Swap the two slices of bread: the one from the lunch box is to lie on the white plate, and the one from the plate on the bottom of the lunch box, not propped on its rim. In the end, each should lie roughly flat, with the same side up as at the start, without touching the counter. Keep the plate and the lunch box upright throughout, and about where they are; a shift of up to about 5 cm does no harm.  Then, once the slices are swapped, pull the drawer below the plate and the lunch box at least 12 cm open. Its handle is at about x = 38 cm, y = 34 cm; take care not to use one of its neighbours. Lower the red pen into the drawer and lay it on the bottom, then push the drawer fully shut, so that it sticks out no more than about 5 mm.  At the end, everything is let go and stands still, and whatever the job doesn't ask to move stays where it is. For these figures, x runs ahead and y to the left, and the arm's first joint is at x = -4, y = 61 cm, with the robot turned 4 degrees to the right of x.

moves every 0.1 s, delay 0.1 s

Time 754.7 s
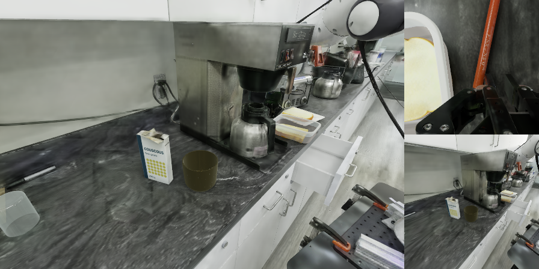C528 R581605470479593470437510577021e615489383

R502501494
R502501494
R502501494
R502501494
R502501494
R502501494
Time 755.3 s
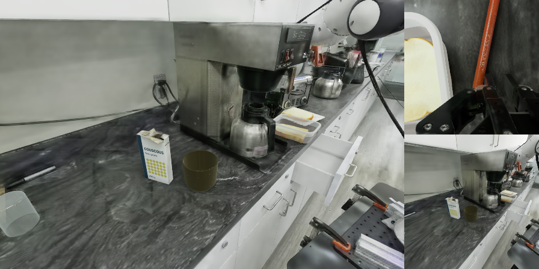C528 R581605470479593471437509577021e615489383

R502501494
R502501494
R502501495
R502501496
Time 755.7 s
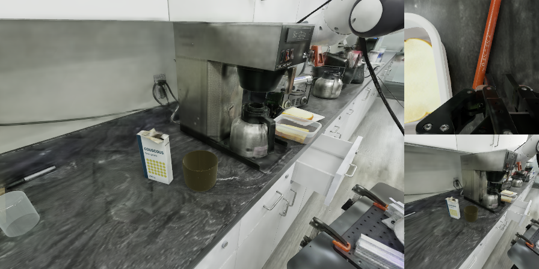C528 R581605469479594472438509578021e615488382

R501501497
R501501498
R501501498
R501501498
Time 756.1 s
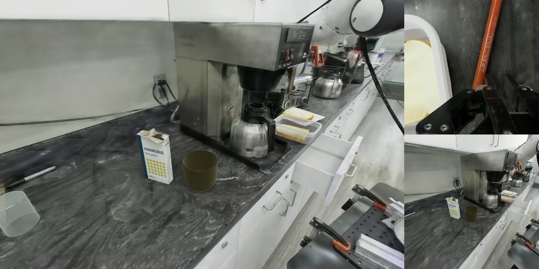C528 R581605469479594472438509578021e615487382

R501501498
R501501498
R501501498
R501501498
R501501498
R501501498
R501501498
R501492497495500497500
R500483497491501496500
R499479494489501494500
R498476498489501493500
